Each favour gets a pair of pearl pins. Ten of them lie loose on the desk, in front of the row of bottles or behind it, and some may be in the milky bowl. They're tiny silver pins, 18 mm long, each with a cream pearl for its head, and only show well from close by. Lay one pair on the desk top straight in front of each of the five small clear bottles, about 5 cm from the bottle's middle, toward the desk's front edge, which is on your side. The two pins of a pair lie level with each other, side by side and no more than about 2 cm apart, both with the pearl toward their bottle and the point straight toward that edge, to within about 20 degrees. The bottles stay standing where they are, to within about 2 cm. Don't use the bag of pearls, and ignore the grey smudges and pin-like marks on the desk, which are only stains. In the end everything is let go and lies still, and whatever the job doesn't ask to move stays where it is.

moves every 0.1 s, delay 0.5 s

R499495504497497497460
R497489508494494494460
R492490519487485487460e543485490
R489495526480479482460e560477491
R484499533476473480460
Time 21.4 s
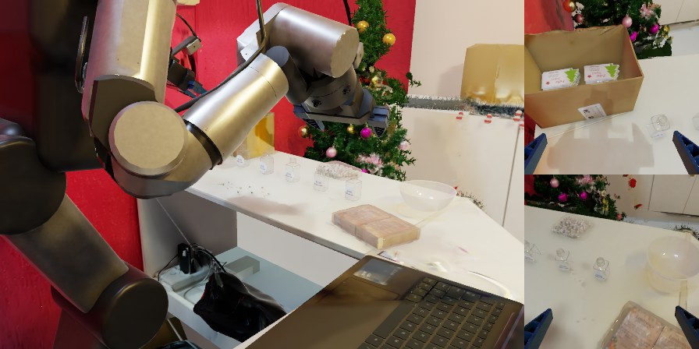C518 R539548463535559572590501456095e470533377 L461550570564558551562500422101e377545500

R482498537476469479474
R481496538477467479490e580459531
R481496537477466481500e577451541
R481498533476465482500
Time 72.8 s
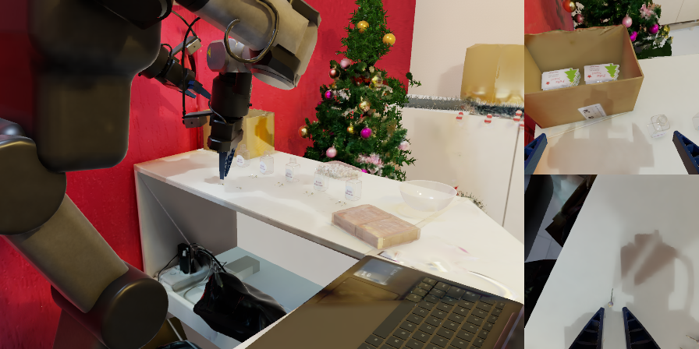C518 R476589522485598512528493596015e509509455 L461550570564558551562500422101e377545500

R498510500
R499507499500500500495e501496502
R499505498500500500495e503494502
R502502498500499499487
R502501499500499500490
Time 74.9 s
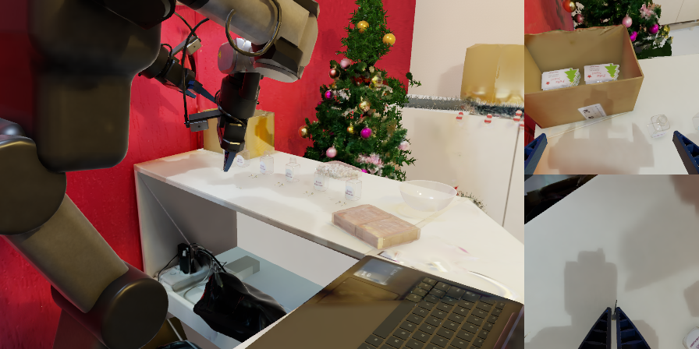C518 R476588540476593527469467589004e508506458 L461550570564558551562500422101e377545500

R500512502515483495498
R500513499507492498498
R500510500
R498504502
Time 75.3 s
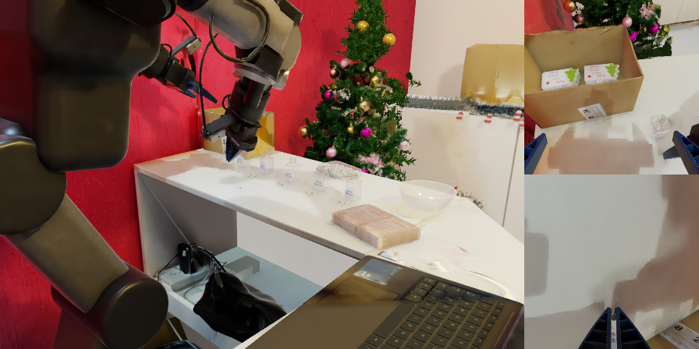C518 R477588556467583545426448542004e502510461 L461550570564558551562500422101e377545500

R498500501
R498499501
hold
hold
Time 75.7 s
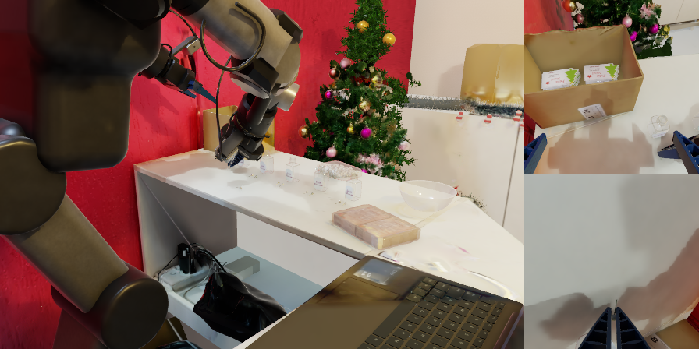C518 R477593556465580549420448529004e501513459 L461550570564558551562500422101e377545500

hold
hold
R499499501500500500514
R500499501500500500507
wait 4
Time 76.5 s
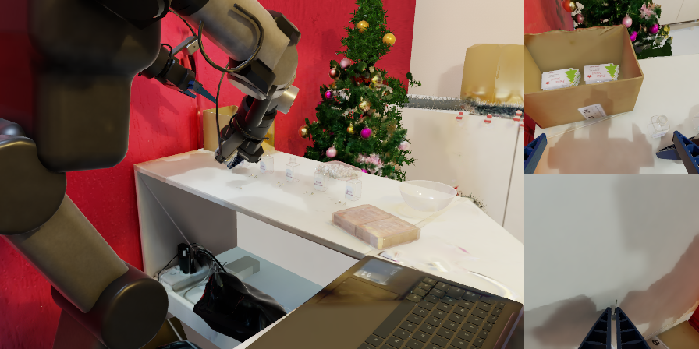C518 R477593556465580549420447529006e500513459 L461550570564558551562500422101e377545500

hold
R501493497
R503486495500499499500
R506488485500493493500
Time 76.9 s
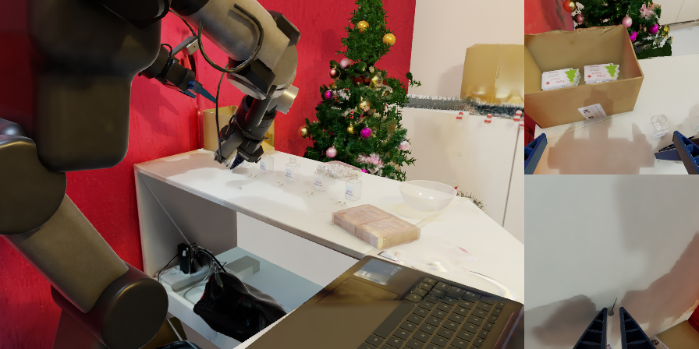C518 R477593557465580549420447529010e501513459 L461550570564558551562500422101e377545500

R507492477500488489500
R509497461498479482506
R512499449497472477506
R514500441495467476500
R514501437494466477500
R513500446493465479500
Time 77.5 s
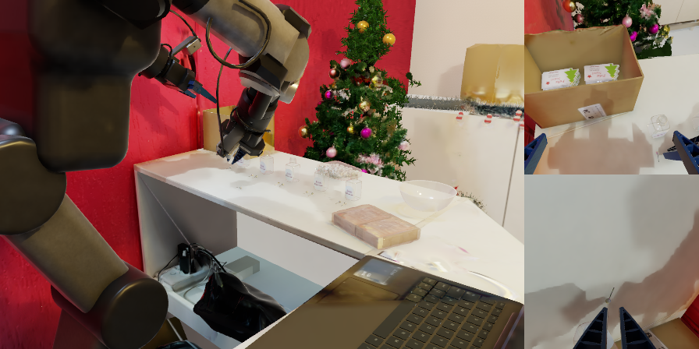C518 R479588551467582546414454522010e507510455 L461550570564558551562500422101e377545500

R510500455491463480500
R506499474490464483500e494490517
R503499486489465485500e485492526
R499499497491474490500
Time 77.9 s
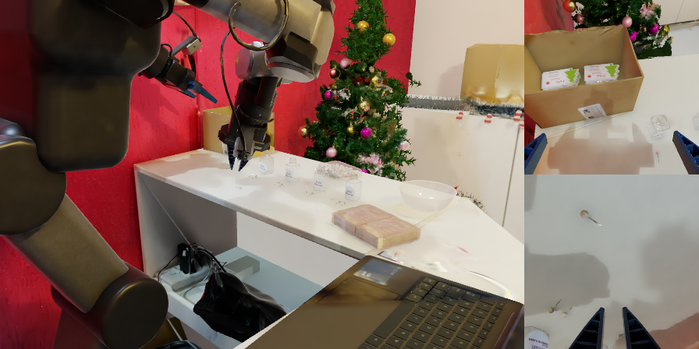C518 R484588529480594528403485482015e516503450 L461550570564558551562500422101e377545500

R500499501493482493500
R501504501497491497500
R500508500499497499500
R501507498e498496503
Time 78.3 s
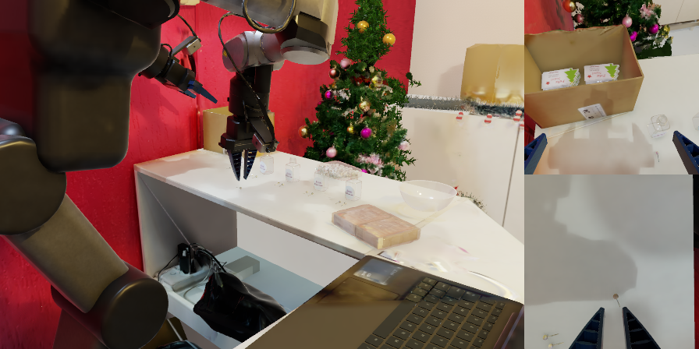C518 R486588516495600507424501435015e517498453 L461550570564558551562500422101e377545500

R500503499e499495503
R502500500
hold
hold
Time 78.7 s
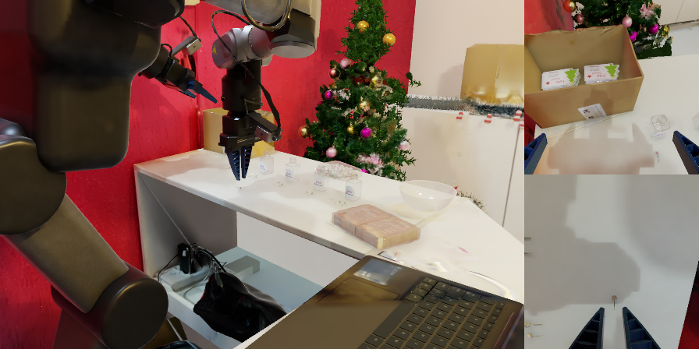C518 R486589516500600501435500424015e512496459 L461550570564558551562500422101e377545500

hold
R500506500500503500500
R500512500500505500500
R499513499500503500500
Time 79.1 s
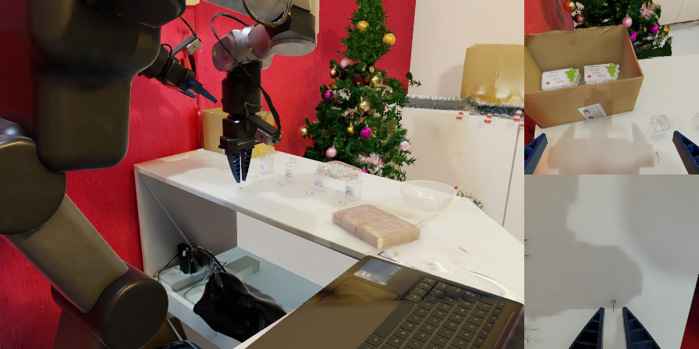C518 R486589516500600500436500424015e512496460 L461550570564558551562500422101e377545500

R499511499
R499507499500500500495
R499505498500500500495
R499503498500500500487
R499501499499500500490e500496502
Re500496502
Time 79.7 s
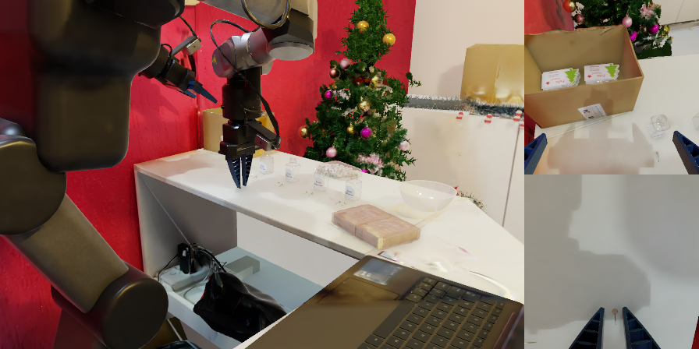C518 R486593516500600501432501426015e511497460 L461550570564558551562500422101e377545500

hold
hold
R500492501501506501498
R501483504502512502498
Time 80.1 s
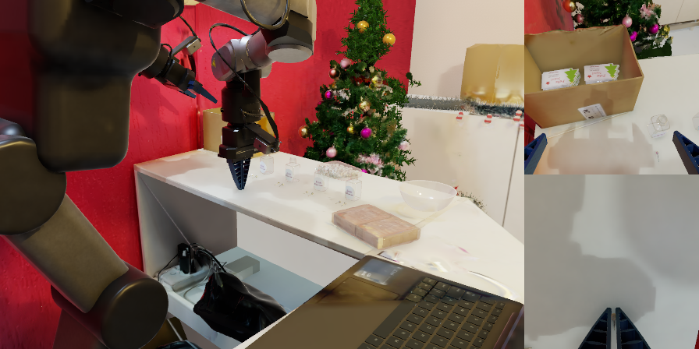C518 R486594516500600500432501427004e511498460 L461550570564558551562500422101e377545500

R502467510504526503498
R502455514505538504498
R502449517506544507498
R502448519506547508498
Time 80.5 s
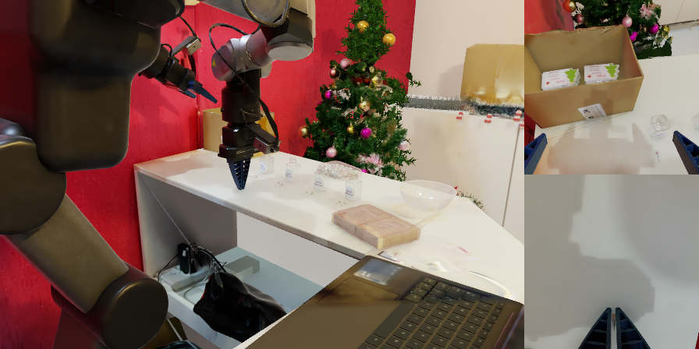C518 R486593516500600501428501431004e512495459 L461550570564558551562500422101e377545500

R502448519505548509498
R499449519504548511498
R499461519503548513498
R499472519503548513498e504487497
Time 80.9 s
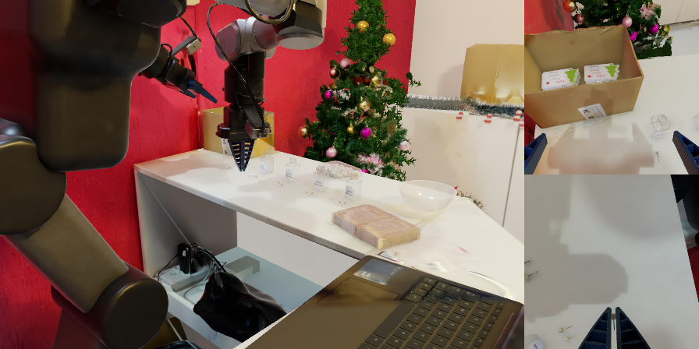C518 R487578520496600508404498473004e516491457 L461550570564558551562500422101e377545500

R498486518502548515498e502495498
R498495517501546515498
R498500516499546518498
R496499517499546519498
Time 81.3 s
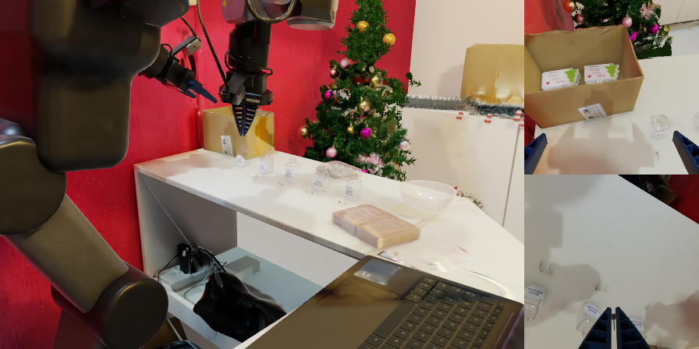C518 R488559528490598519416481551004e520485453 L461550570564558551562500422101e377545500

R495499517499546520498
R494500517498545521498
R494502516497545523498e496521499
R493503517497544524498e494524498
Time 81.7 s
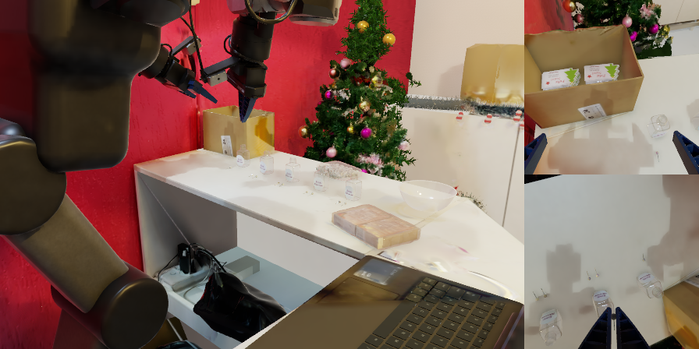C518 R487557534485595528467468589004e521485452 L461550570564558551562500422101e377545500

R491512515496543526498
R492519516495543527498
R492529515494542528498
R491534515494541529498
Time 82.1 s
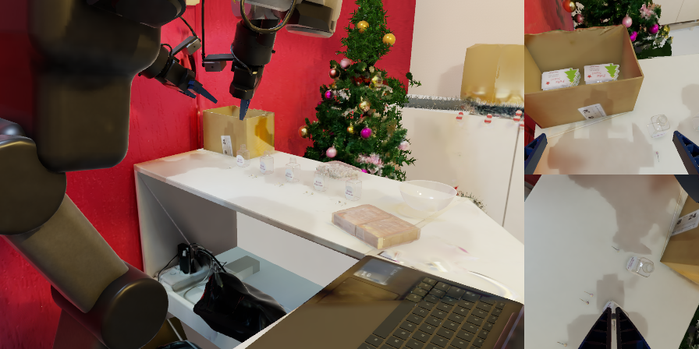C518 R486557541480590539540471587004e520491452 L461550570564558551562500422101e377545500

R490539513492540530498
R489539514492540531498e475538498
R491539511492538532498e473537497
R491539508492536532498
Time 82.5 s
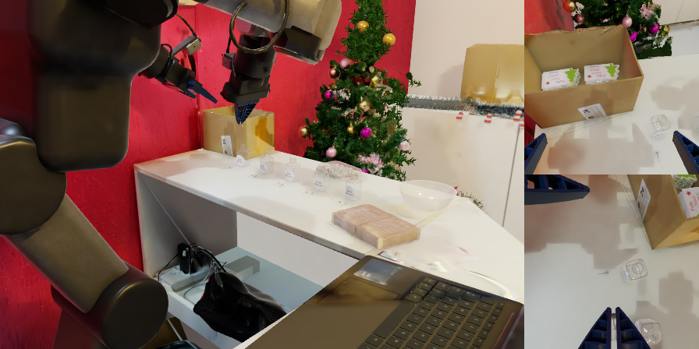C518 R484565549474583550592507537004e515503451 L461550570564558551562500422101e377545500

R496536504493527525498
R496531502495519518498
R498521501497510510498
R497512501499503504498
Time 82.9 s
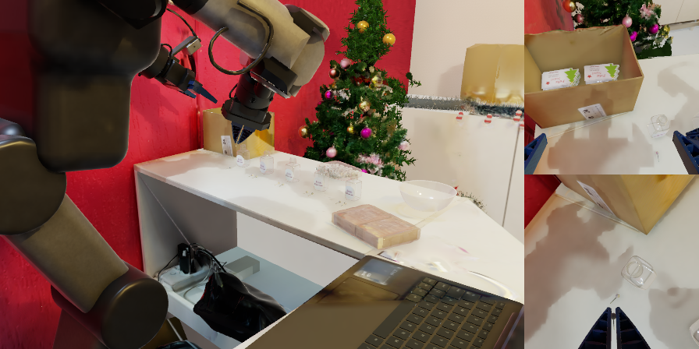C518 R481579553469576557589545488004e508514450 L461550570564558551562500422101e377545500

R498503503
R498500502
R499498502
R499498502
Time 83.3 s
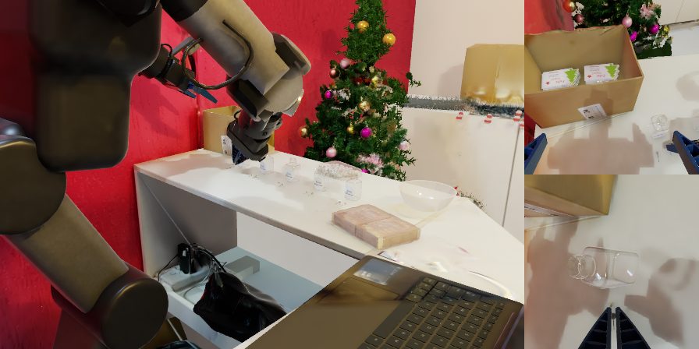C518 R480592554467572560566563460004e501522449 L461550570564558551562500422101e377545500

R499499501
R499498502
R499499501
hold
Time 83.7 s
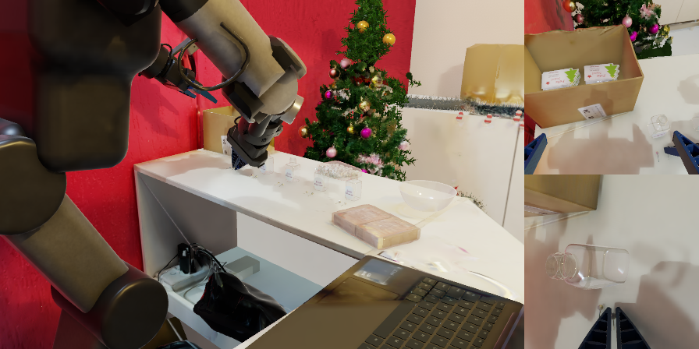C518 R480593554467572561566564460004e500523450 L461550570564558551562500422101e377545500

hold
hold
R499500500500500500514
R500500500500500500507
R500500500
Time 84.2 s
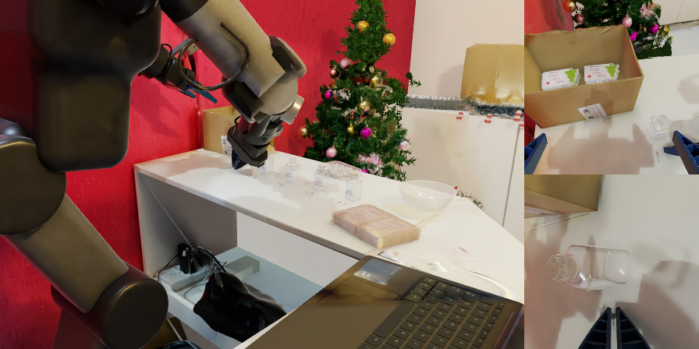C518 R480593554466572561565564460004e500523450 L461550570564558551562500422101e377545500

hold
hold
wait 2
R502492497
R504484494
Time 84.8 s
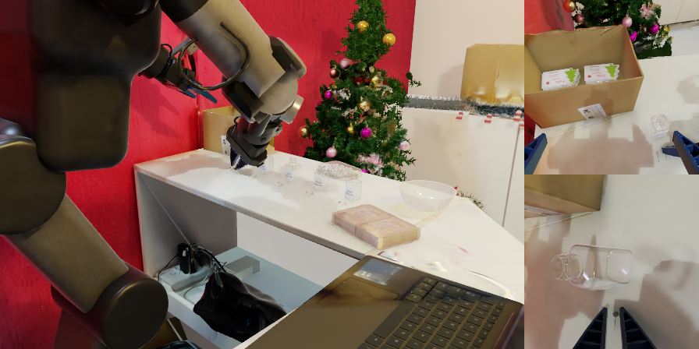C518 R480592555466572561565564460010e501522449 L461550570564558551562500422101e377545500

R512468489498497494500
R519457485496494489500
R533447483494488482506
R542447477490484477506
R550445475488481474500
R552445473487480475500
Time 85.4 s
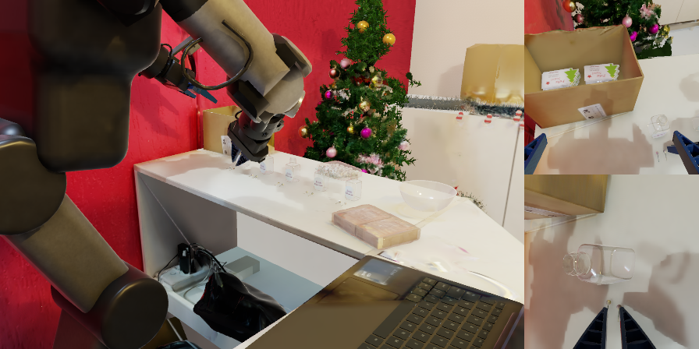C518 R483585550469576557569560459010e507517448 L461550570564558551562500422101e377545500

R548446476487481478500
R543448479486482480500
R529462487490487487500
R519475494494493492500
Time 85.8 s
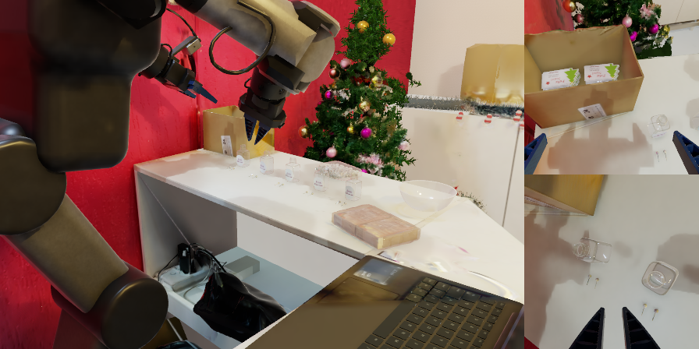C518 R497568540481590540589533469015e515505449 L461550570564558551562500422101e377545500

R508491496497497496500e502481502
R503496499e502488499
R502499500
hold
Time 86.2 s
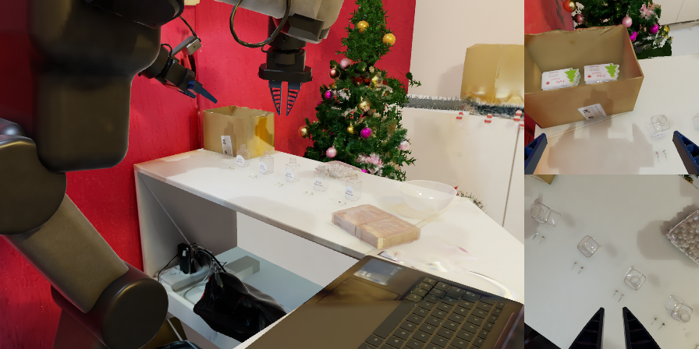C518 R514549531499598520599504489015e519488454 L461550570564558551562500422101e377545500

hold
hold
hold
hold
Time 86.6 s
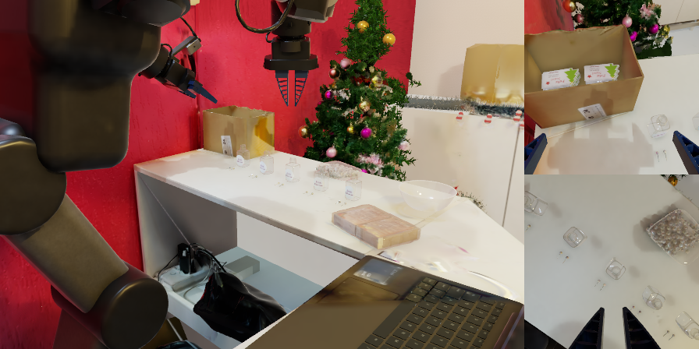C518 R516547530502599517600500492015e519482455 L461550570564558551562500422101e377545500

hold
hold
hold
hold
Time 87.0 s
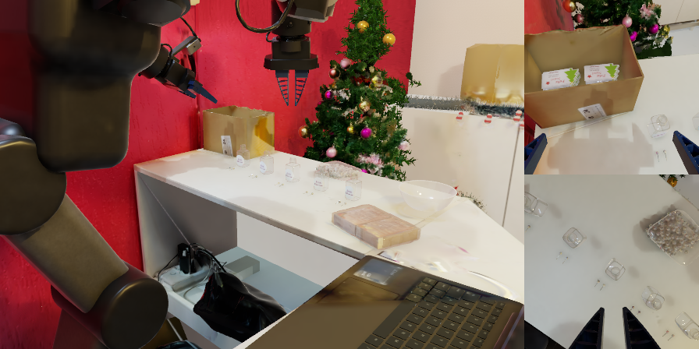C518 R516547530502599517600500492015e519482455 L461550570564558551562500422101e377545500

hold
hold
hold
hold
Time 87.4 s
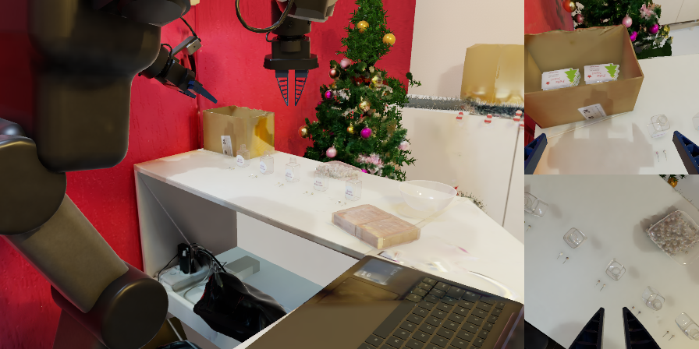C518 R516547530502599517600500492015e519482455 L461550570564558551562500422101e377545500

hold
hold
hold
hold
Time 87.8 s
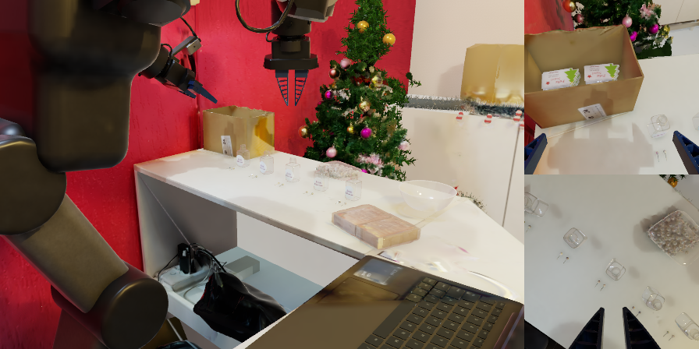C518 R516547530502599517600500492015e519482455 L461550570564558551562500422101e377545500

done
